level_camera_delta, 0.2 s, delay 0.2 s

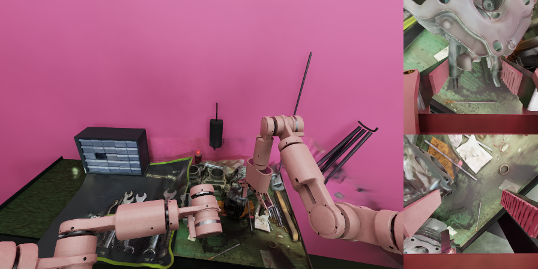R 183 579 477, 0 100 0, 49 0 -87, 81. L 11 640 456, 3 91 41, 80 -27 54, 63. Base. Camera 712, 0 50 86, 100 0 0

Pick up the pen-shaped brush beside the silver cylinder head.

R492508490500501500444 L493497493500524500459 B500500500
